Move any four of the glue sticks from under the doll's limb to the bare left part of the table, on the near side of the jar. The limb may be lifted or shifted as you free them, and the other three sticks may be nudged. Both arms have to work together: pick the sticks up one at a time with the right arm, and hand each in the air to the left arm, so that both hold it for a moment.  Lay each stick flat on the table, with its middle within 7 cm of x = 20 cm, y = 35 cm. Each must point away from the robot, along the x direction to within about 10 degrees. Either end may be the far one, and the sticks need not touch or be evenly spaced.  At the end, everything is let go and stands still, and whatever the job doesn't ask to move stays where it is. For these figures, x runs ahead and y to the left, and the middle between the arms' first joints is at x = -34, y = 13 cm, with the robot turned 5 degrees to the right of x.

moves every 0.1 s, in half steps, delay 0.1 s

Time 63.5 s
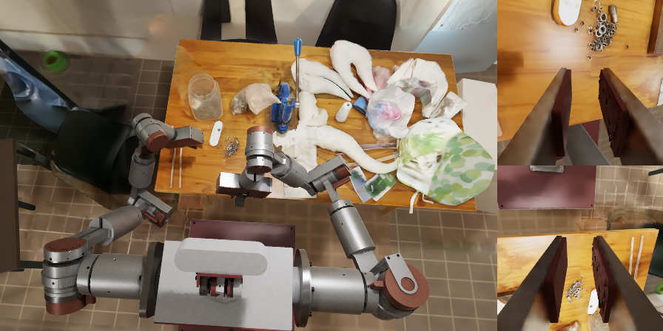C571 R483759311477597498403477505016e548750320 L446786367541591513591459498017e397781312

R505506514498506500500e510504501
R523526549494524502500e540524502
R552554591488546503500e580548497
R592586627482566501500e616566489
R635616644482580499500e643578471
R685646645484590493500e661582452
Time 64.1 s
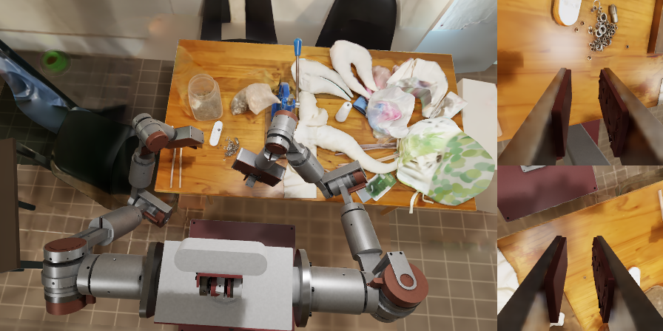C571 R497773333475597498413478544016e566760318 L446786367541591513591459498017e397781312

R728662622483590485500e666576432
R760664588485586479500e661564418
R772656552488578475500e651550407
R749626517492564474500e627532412
R704592496495548476500e596518428
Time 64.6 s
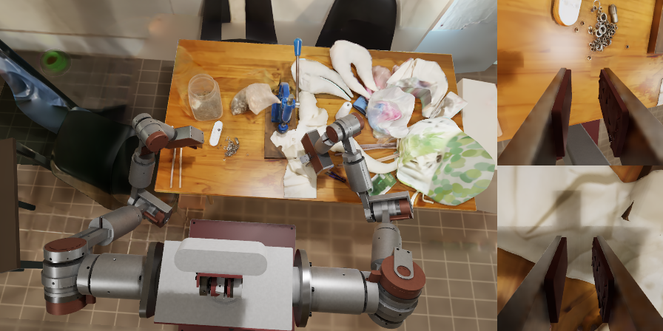C571 R560813358491600501469496595016e605777301 L446786367541591513591459498017e397781312

R624552491497526484500e553508457
R548518493498508494500e521502483
R508504498
hold
hold
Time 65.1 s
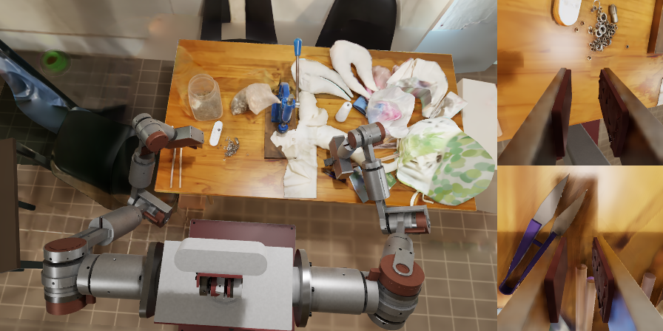C571 R583823357501600500486500599016e617779292 L446786367541591513591459498017e397781311

hold
L508504500e502500498
L530518500e508506492
L560534502500498498500e515512481
L586550499502496494500e522518471
L608562493504496494500e528522462
L625570484504496494500e532522458
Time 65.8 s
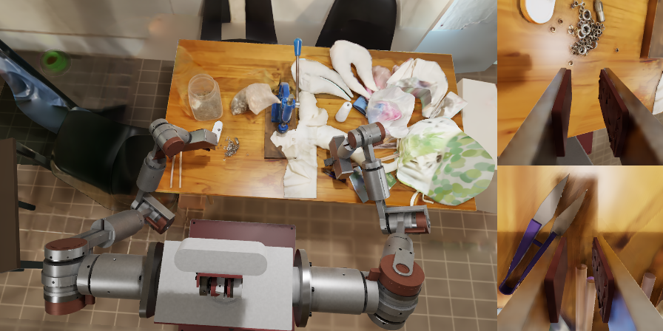C571 R583823357501600500486500599016e617779292 L461794368543589515590457499017e400784307

L639574474506498492500e535522452
L650572461507502490500e539522446
L655564447511504487500e539520444
L656556432513506485500e537520442
L648544425513506485500e537516444
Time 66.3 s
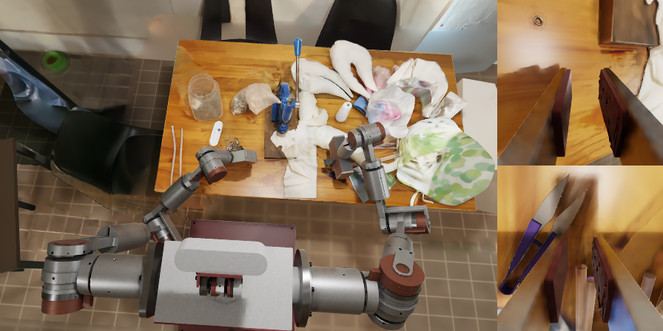C571 R583823357501600500486500599016e617779292 L501813358551583521586449495017e410790294

L639530419511508483500e535510448
L623518418511510483500e531508454
L600508428509510485500e526506462
L575502441507508490500e518502473
L542500465504504494500e511502483
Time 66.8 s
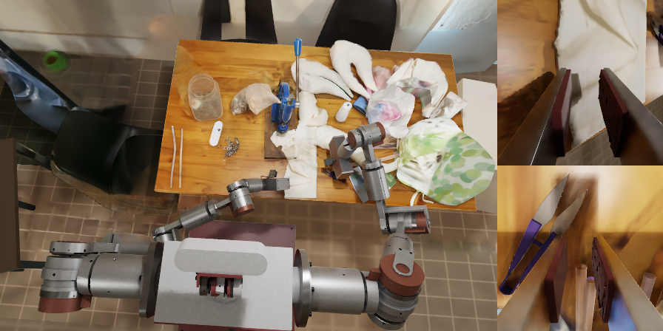C571 R583823357501600500486500599016e617779292 L534819338564573525577438483017e418792282

L515500487e504502492
hold
hold
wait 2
R506500502500502500500 L500506502
R512500503 L500510502
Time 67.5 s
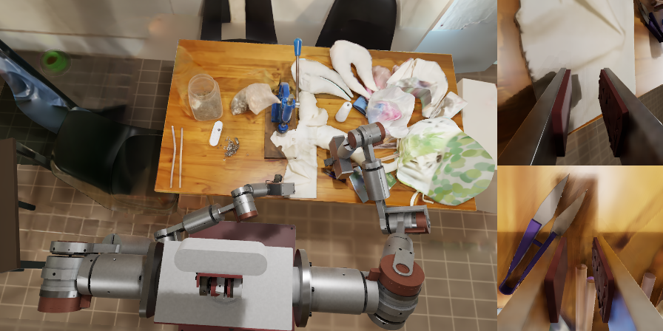C571 R583823357501600500486500599016e617779291 L538819335566571525575437482017e419792280

R512502503 L500512500502500498500
R508502502502502500500 L500510500
R504504500 L498508498
R504508500 L500504500
R504508500 L500504500
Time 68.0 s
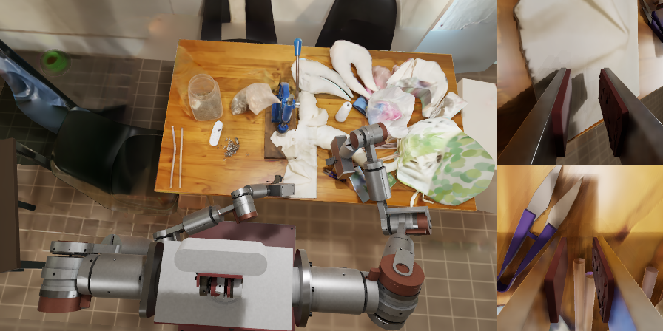C571 R585824358500600501487499599016e618779291 L538821335567570525574436481017e418793279

R502508500 L500504500
R502506500 L500504500
R504502502
R506502502
R506502500
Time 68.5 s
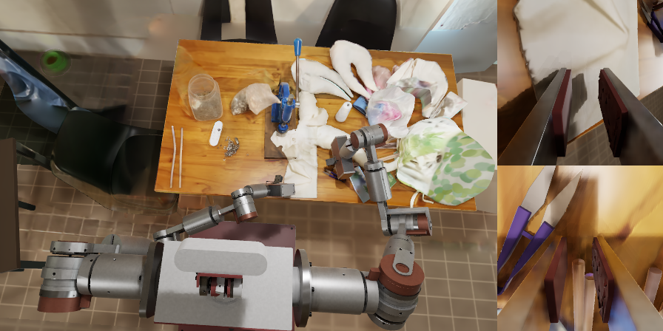C571 R586825358500600501487499599016e619779290 L538821335567570525574435481017e418793279

R504500500
R504500500
R504500500
R504500502
R506500502
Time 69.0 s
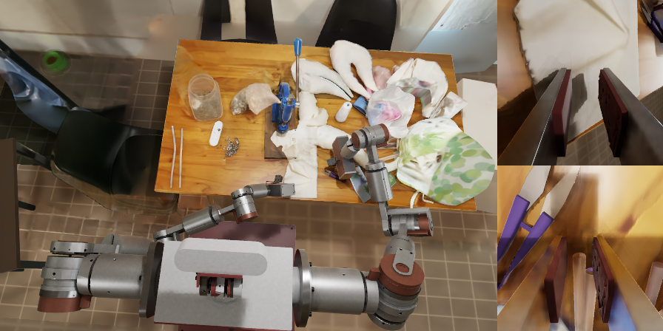C571 R587825358500600501487499599016e619779290 L538821335567570525574435481017e418793279

hold
R502502500
R502502500
R504502500
R504502500
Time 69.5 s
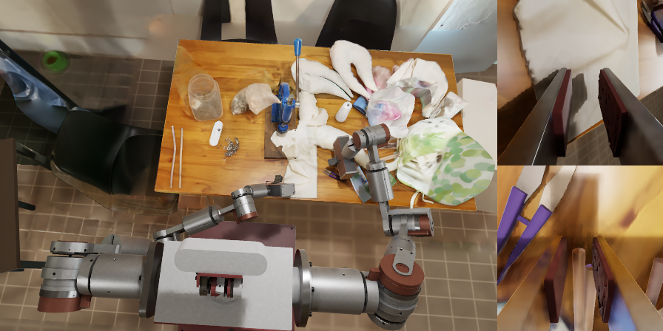C571 R588825358501600501487499599016e620779290 L538821335567570525574435481017e418793279

R502502500
hold
hold
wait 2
R500500500500500500484
R500500500500500500484
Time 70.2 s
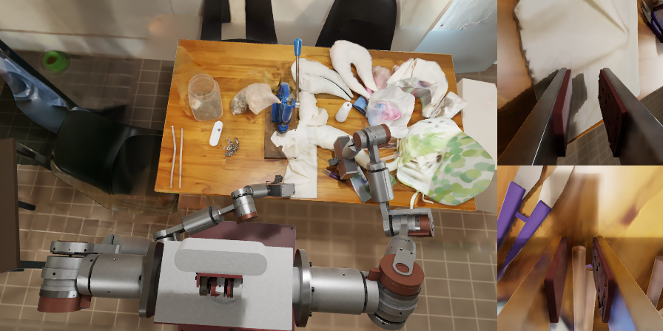C571 R588826358501600501487499599011e620779289 L538821335567570525574435481017e418793279

R500500500500500500494
R500500500500500500494
R502500500500500500494
hold
R488496501500500502494
R476492501498502504494
R476492499
R474492500500502504494
R474490502500504506494
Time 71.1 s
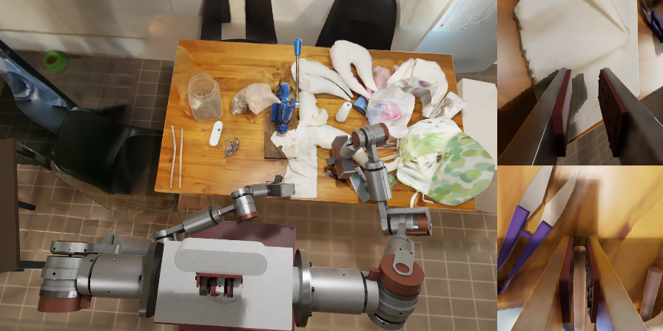C571 R585825358498600500489500599007e618779291 L538821335567570525574435481017e418793279

R476490501
R476490499498502504494
R474492500
R474492500500502504494
R474490500500504504494
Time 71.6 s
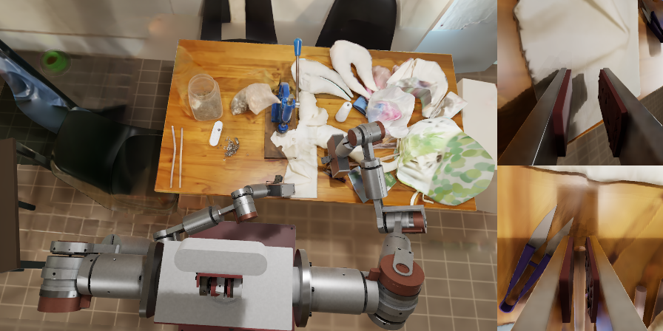C571 R578822358495600499491500600007e614780292 L538821335567570525574435481017e418793279

R474490500500504504494
R474492502500502504493
R472494502498502504493
R472498500
R472500500500502500493
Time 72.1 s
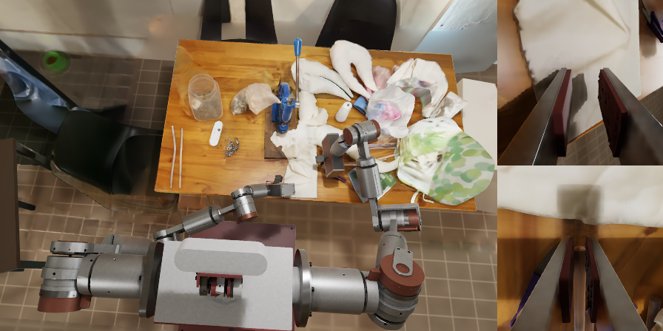C571 R571821358491600499494501600007e610780294 L538821335567570525574435481017e418793279

R472500500
R476498499500502500494
R478498501
R474500502500502502494
R470498500500504502494
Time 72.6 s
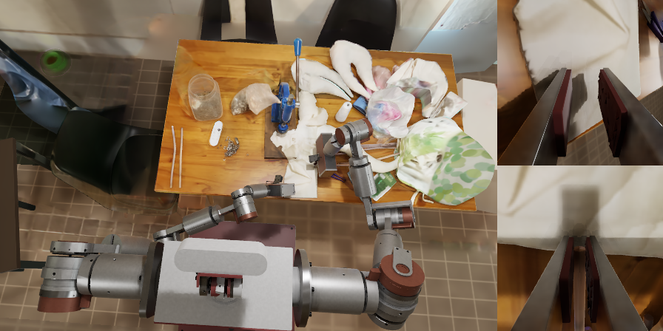C571 R565820358491600499496500600007e606781296 L538821335567570525574435481017e418793279

R472498500
R478500499
R478498499
R474496500500502502494
R470496500
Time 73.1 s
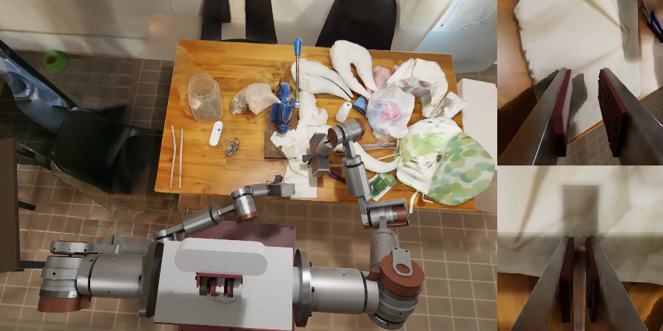C571 R558820358490600499498500600007e601781297 L538821335567570525574435481017e418793279

R470498502500502500494
R478498501
R478498499500502502494
R474498500
R472498500
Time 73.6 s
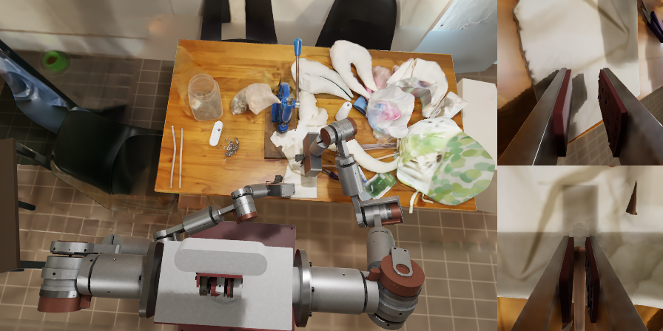C571 R550819358489599500500500600007e597781298 L538821335567570525574435481017e418793279

R472496502500502502494
R478496501
R466484500500502506494
R450468499501504512494
R444464497501502516494
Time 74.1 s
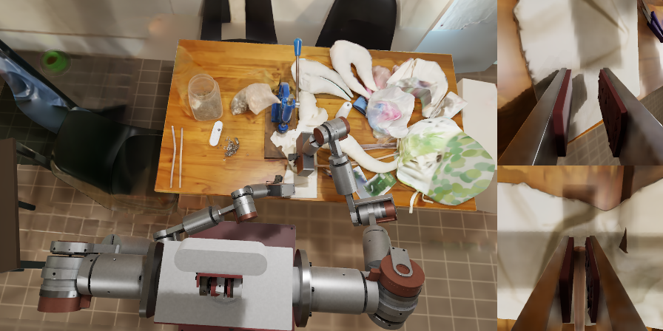C571 R540816358484599501502500600007e590781300 L538821335567570525574435481017e418793279

R444464497501502516494
R454468499500502504494
R464472498500500494494
R482484501
R496496500
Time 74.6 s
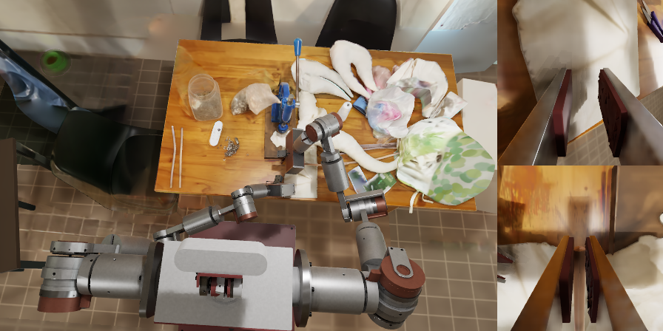C571 R529808358479598501503499600007e584779303 L538821335567570525574435481017e418793279

hold
hold
L496486496
L492472494
L459454492494500508500
L431438488491498515500
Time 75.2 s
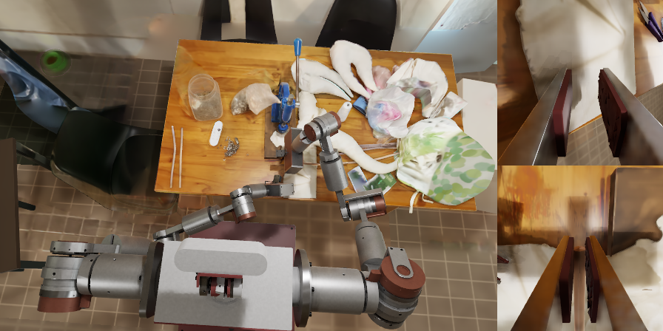C571 R529807358479598501503499600007e583779303 L535818334565571525576437482017e418793280

L425432487493498514500
L423432485491498517500
L423432491491498517500
L423430493491500517500e503476554
L424432505491498517500e504466572
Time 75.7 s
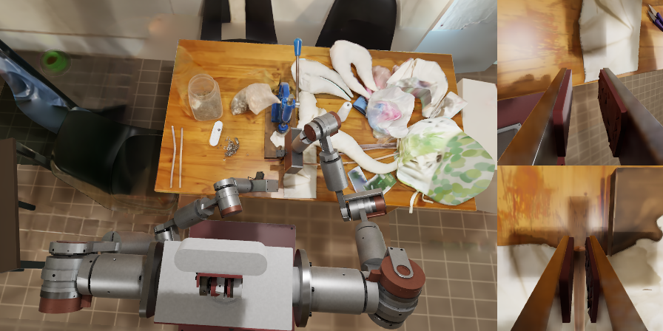C571 R529807358479598501503499600007e583779303 L514800330553583519585449488017e419789287

L423432517491498519500
L428430530487498523509
L434430540486500527509e503416620
L441428554488500527510e494400627
L447428559488500527507
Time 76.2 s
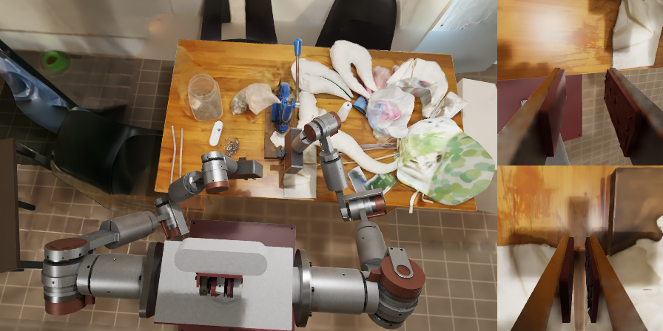C571 R529807358479598501503499600007e583779303 L495782337534594508594466495028e422774310

L452426565488500527509
L456426565487500525508e493388585
L474456538495500512500e491434551
L495486510
hold
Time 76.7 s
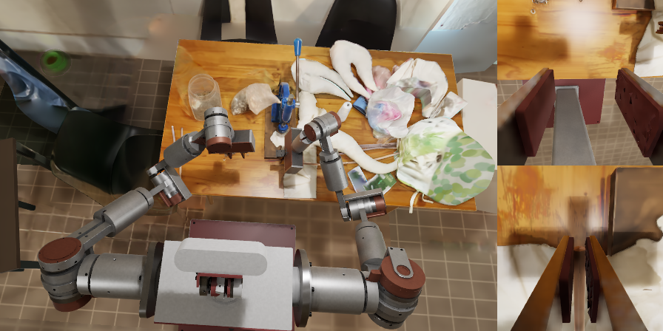C571 R529807358479598501503499600007e583779303 L484767350516599499599484498040e421751330

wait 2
R488482475502484498494
R477466449506468496494
R475462443508464496493
R475460443508464496493
R475460443508464496493
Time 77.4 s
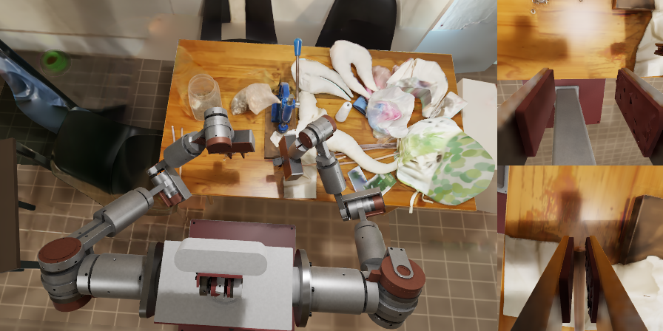C571 R525801348483599501482496598007e581778304 L484767350516599499599484497040e421751330

R474460441508464496493
R473460444508464496493
R473460444506462496493
R471462446506462496493e481478523
R469462450508464496493e479474525
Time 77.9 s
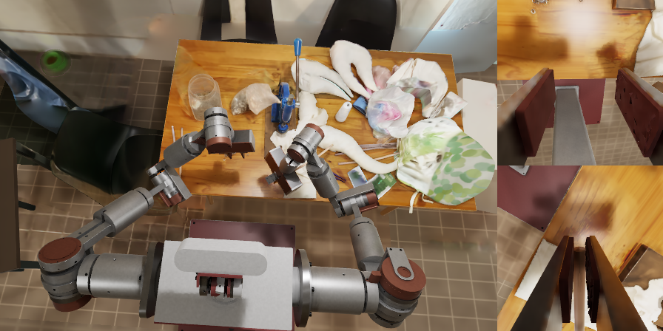C571 R518790332487599502449491585007e576776307 L484767350516599499599484498040e421751330

R474478464506472498493
R479494477504480498493
R479500481504482498493
R479500481504482498493
R487500489502490500493e505488512
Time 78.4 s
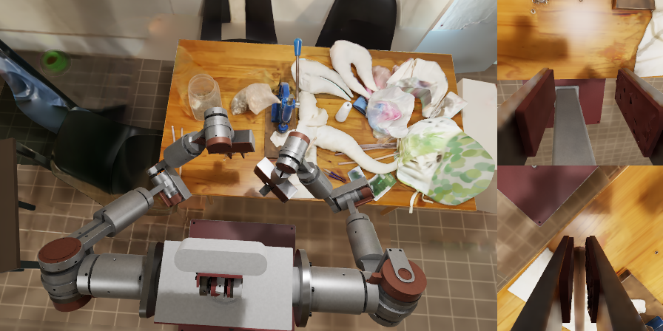C571 R512787324489599504430490571007e571772310 L484767350516599499599484498040e421751330

R487500489502488502493e509488513
R481498487502480502493
R477500485502480502493
R479500487502484502493
R469486486502476504493
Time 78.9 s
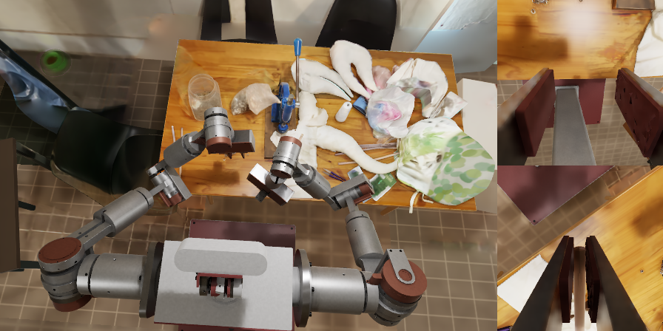C571 R507787321487599504421487560007e570770312 L484767350516599499599484498040e421751330

R457472481502466504493
R461482486502472504493
R469494492502478504494
R472498494502480504493
R474500496502482502493
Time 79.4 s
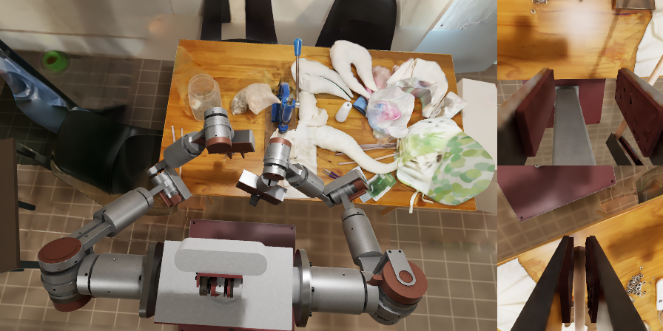C571 R498783317483598503409483538007e565766315 L484767350516599499599484498040e421751330

R459484492502474504493
R445468491502466506493
R443464493502464506494
R443464493504464506494
R468480494502480504494
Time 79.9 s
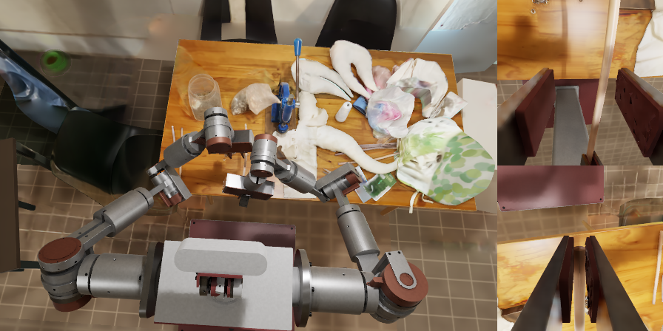C571 R485777315478598499403479510007e558761317 L484767350516599499599484498040e421751330

R492494498e486502495
Re492506492
hold
hold
hold
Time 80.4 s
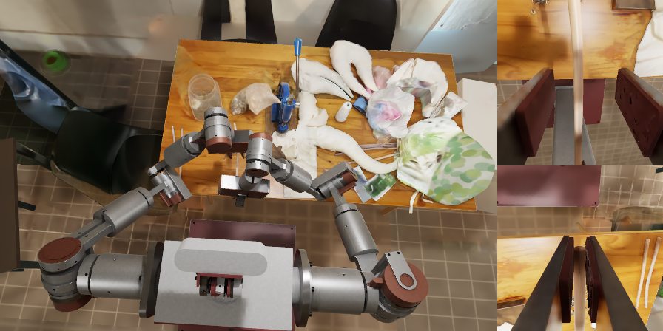C571 R482775315477597499403478504007e555759318 L484767350516599499599484498040e421751330

R500484500
R500468500
R500462500
R500462500
R500480500
R500496500
